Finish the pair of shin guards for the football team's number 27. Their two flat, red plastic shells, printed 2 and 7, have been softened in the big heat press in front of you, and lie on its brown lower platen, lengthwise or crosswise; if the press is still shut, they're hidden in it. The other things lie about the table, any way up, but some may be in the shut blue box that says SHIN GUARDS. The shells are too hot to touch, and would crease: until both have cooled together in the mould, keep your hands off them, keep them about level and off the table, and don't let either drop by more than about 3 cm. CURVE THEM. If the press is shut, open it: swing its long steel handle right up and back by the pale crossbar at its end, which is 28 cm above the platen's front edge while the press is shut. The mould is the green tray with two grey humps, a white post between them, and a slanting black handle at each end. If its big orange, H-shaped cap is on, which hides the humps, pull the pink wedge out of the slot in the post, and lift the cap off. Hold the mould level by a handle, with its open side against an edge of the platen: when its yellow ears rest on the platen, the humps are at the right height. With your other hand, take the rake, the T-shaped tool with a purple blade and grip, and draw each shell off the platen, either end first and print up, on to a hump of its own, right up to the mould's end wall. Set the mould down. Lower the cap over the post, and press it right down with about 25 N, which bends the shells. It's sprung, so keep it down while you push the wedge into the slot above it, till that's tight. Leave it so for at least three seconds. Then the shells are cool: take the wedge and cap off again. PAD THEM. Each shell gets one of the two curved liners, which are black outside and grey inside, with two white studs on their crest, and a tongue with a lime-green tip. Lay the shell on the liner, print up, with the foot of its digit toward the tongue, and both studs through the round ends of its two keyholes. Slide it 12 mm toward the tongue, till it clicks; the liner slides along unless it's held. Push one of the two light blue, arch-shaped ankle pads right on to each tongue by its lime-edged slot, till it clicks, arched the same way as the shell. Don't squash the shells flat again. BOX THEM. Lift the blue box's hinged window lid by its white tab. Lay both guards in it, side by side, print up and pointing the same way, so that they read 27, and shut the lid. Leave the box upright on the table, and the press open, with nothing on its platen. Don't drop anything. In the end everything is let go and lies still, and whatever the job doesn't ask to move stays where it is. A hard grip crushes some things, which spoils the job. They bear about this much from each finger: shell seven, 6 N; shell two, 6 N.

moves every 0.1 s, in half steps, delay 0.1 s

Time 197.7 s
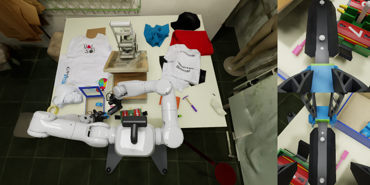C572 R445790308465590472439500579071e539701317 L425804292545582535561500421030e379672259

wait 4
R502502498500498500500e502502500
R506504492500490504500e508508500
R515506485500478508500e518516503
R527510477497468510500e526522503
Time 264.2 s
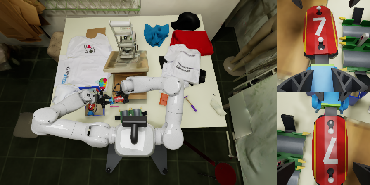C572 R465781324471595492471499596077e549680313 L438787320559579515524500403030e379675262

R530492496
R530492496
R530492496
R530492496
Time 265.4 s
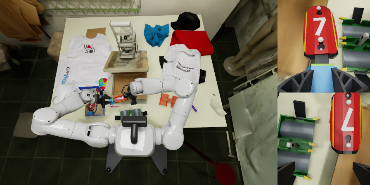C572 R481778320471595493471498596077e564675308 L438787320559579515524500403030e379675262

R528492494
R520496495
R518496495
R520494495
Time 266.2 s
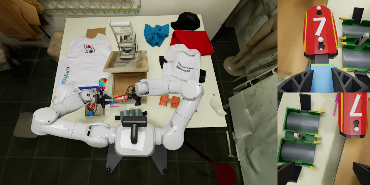C572 R489776318471595493471498596077e571673304 L438787320559579515524500403030e379675262

R514496497
R512496497
R512496497
R512498499
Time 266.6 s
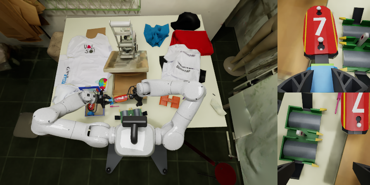C572 R491775318471595493471498596077e573672302 L438787320559579515524500403030e379675262

R510498499
R510498499
R510496499
R508498498
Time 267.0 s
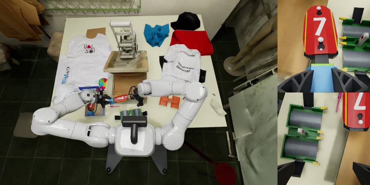C572 R493775317471595493471499596077e575672301 L438787320559579515524500403030e379675262

R508498498
R508498498
R508498500
R508498498
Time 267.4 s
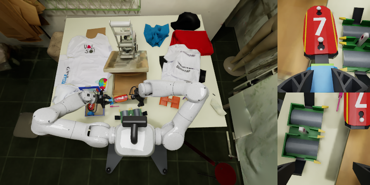C572 R494775317471595493471498596077e576672301 L438787320559579515524500403030e379675262

R510498499
R508496498
R508496498
R506498500
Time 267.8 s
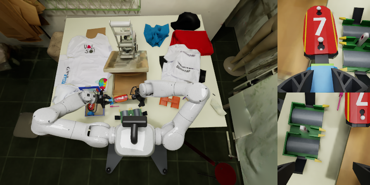C572 R495774316471595493471498596077e577671300 L438787320559579515524500403030e379675262

R504500500
hold
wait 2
L500502496498496498490e502496502
L503506482492486494490e506492502
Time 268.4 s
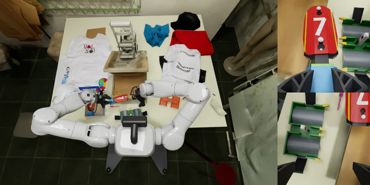C572 R496774316471595493471498596077e577671299 L438787321559579515525500403030e379674262

L504512464485474485490e510484505
L498516456479460481490e514478507
L480522457477446483490e518474509
L458524458477436487490e519470511
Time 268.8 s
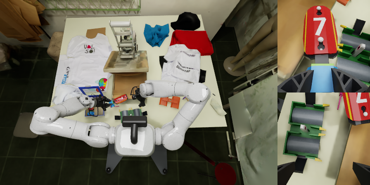C572 R496774316471595493471498596077e577671299 L438789314564573523550484415030e381670263

L432526462476426493490e522468509
L406528465480422501490e524470509
L390526462483426509490e522472509
L388520460485434513490e522474509
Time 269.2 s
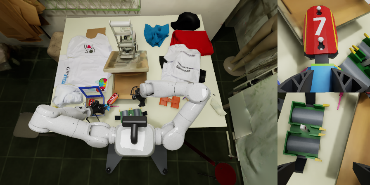C572 R496774316471595493471498596077e577671299 L421794308546577545586474456030e385665265

L406512463489450513490e518480507
L439508473493470510490e510488505
L475504487498488504490e504496502
L494500498
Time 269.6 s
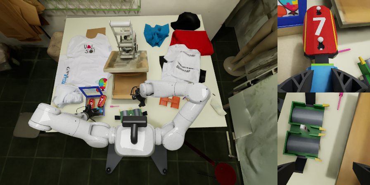C572 R496774316471595493471498596077e577671299 L408796303529581550595478480030e387662266

hold
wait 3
L486512501498490500490e489510489
L462540502494468500490e464536468
L450564499488454497490e447560451
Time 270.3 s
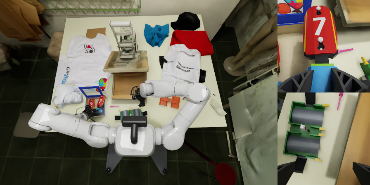C572 R496774316471595493471498596077e577671299 L404800303523583551597478490030e385665264

L470556496490464493490e456556457
L490526503498484494490e479530479
L498506504
hold
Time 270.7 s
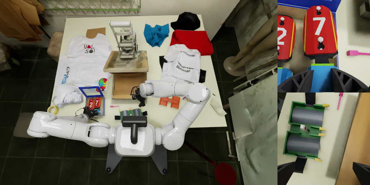C572 R496774316471595493471498596077e577671299 L400807302518585550597475506030e379672259

hold
hold
L502508502501504512490
L506516502501510524490
L516522499501508516490
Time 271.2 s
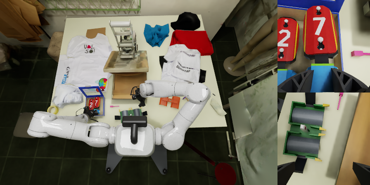C572 R496774316471595493471498596077e577671299 L399808303512586550599485503030e378674259

L512528497502502508490
L506532496502500506490
L504530498502502506490
L504530498504500508490
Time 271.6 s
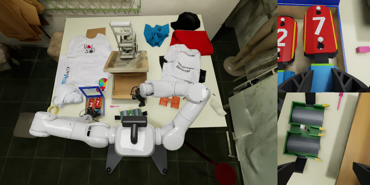C572 R496774316471595493471498596077e577671299 L400814303507585551600490501030e376680259

L504524498502500506490
L506526496502500504490
L500528498504500506490
L504532496504500504490
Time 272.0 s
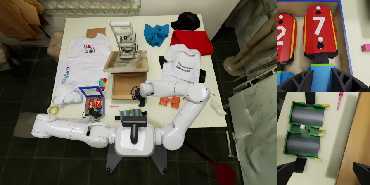C572 R496774316471595493471498596077e577671299 L401819302503585553600495501030e373688258

L502532496504500504490
L502532496504498504490
L502532496504498504490
L504520498
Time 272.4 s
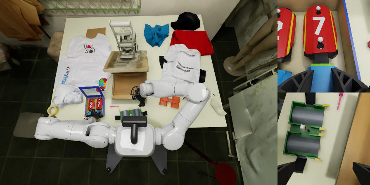C572 R496774316471595493471498596077e577671299 L401825302500583556600499502030e371695255

L502508498
hold
L498502498500502502514
L498502498500502502514
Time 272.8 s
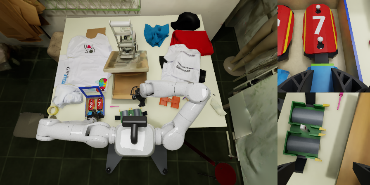C572 R496774316471595493471498596077e577671299 L401825302500582557600499501030e371698254

L500502498500500500512
hold
hold
hold
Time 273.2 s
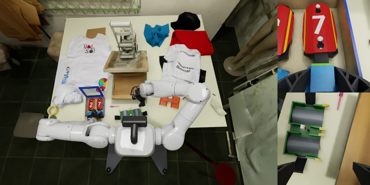C572 R496774316471595493471498596077e577671299 L401826302500583556600499501042e372693256

hold
L499462486492500496500
L498424470483500489500
L491404489477504487460
L481402511473504484460
L467398546484504491472
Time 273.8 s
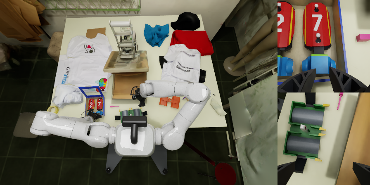C572 R496774316471595493471498596077e577671299 L401811297511591540599487503009e379674261

L456396572498502498492
L454402578
L451402579
L453404580
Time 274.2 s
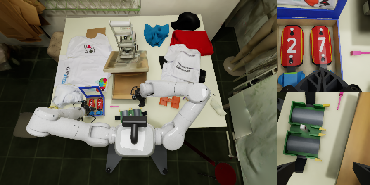C572 R496774316471595493471498596077e577671299 L394792310514592538599484503000e391657259

L451404579
L454404578
L454404578
L471440548
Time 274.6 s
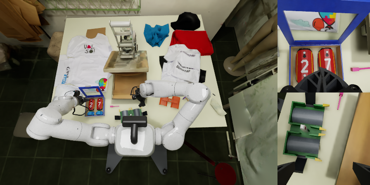C572 R496774316471595493471498596077e577671299 L385774325513592538599485502000e397650257

L489476519
hold
hold
L502496508500504500500e500502504
L502492532506514500500e493508514
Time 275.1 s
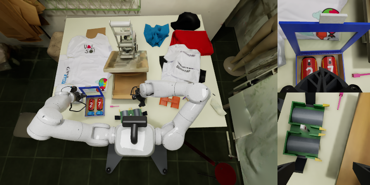C572 R496774316471595493471498596077e577671299 L384771328513591539599485501000e398649258

L502488564512526501500e483518525
L507486589518536499500e474530537
L512482603522544497500e467540544
L514482601522550497500e463550546
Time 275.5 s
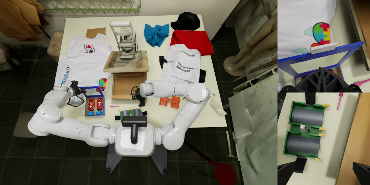C572 R496774316471595493471498596077e577671299 L386766344524586546596487474000e394654263

L511484595520554497500e461560546
L500486578520552499500e459566544
L485492557518548501500e462568536
L468500532512544505500e462570528
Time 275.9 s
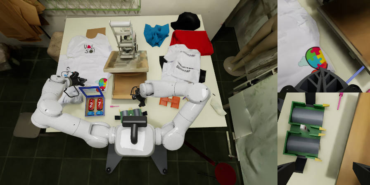C572 R496774316471595493471498596077e577671299 L387762360543579544578493438000e387666271

L447508513508538506500e465570522
L434514494504530506500e469566514
L427520478502522508500e474558507
L430520470500516508500e480548501
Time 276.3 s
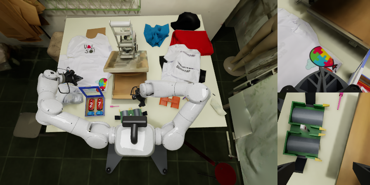C572 R496774316471595493471498596077e577671299 L375763360548580536561499420000e382677274

L442516471498510508500e486536499
L461512480498504504500e492522500
L484506491e496510500
L496504498
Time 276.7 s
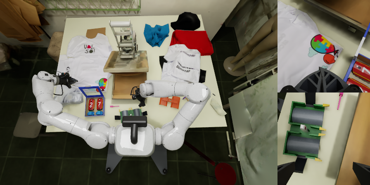C572 R496774316471595493471498596077e577671299 L367765356547582533557500418000e379683274

hold
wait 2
L500514496
L502524492
L505532490
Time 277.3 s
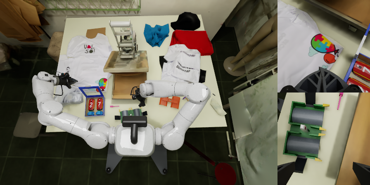C572 R496774316471595493471498596077e577671299 L367766356547582533557500418000e379684274

L503532490
L503534488
L505532488
L505532488
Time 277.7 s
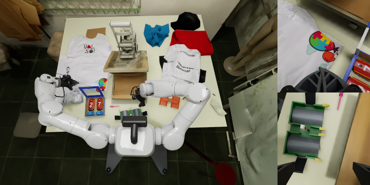C572 R496774316471595493471498596077e577671299 L368772354547582533557500418000e378685274

L505532490
L505526482
L505520474
L504512472
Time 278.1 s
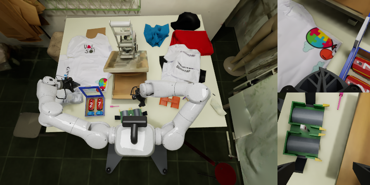C572 R496774316471595493471498596077e577671299 L368778351547582532557500418000e377686272

L505510474
L505510474
L506512472
L505510474
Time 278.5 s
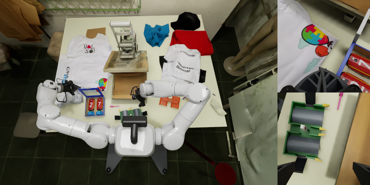C572 R496774316471595493471498596077e577671299 L369780345547582533557500418000e376685267

L505504474
L506500472
L506496472
L506496472
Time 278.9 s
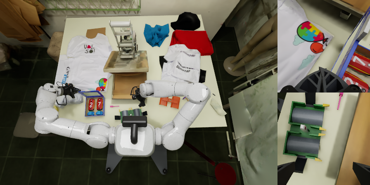C572 R496774316471595493471498596077e577671299 L369781340547582533557500418000e375683263

L505494474
L506494472
L504494472
L504496472
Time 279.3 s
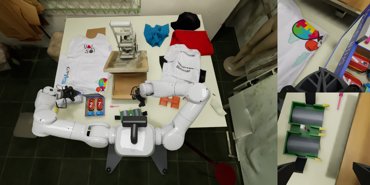C572 R496774316471595493471498596077e577671299 L370781334548582533557500418000e376680260

L503500474
L503504474
L504506472
L504506472
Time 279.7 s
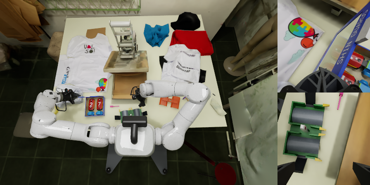C572 R496774316471595493471498596077e577671299 L371782328547582533557500418000e377677258

L504506472
L504506472
L504508472
L503506474
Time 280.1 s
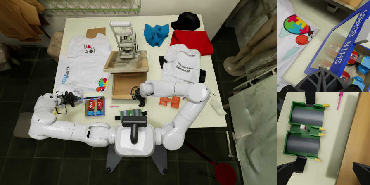C572 R496774316471595493471498596077e577671299 L371783323548582533557500418000e378675257

L503510474
L503512474
L503516474
L503514474
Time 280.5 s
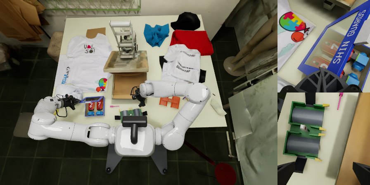C572 R496774316471595493471498596077e577671299 L372786318547582533557500418000e378674257

L503514474
L503516474
L501516474
L503516474
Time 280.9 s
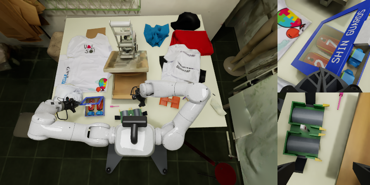C572 R496774316471595493471498596077e577671299 L372789313547582533557500418000e378674256

L503518474
L503520476
L503522476
L505524474
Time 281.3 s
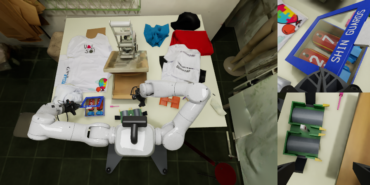C572 R496774316471595493471498596077e577671299 L372792308547582533557501418000e377675256

L505524474
L505524474
L505524476
L505522476
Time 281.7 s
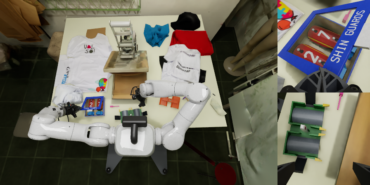C572 R496774316471595493471498596077e577671299 L372797304547582533557501418000e377677256

L505524480
L505528484
L503530486
L501530486
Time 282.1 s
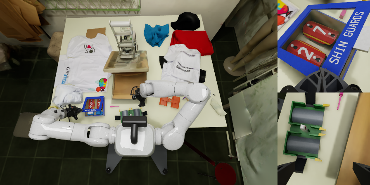C572 R496774316471595493471498596077e577671299 L373802301547582533557500418000e375680256

L501530486
L501530486
L501530486
L501530486
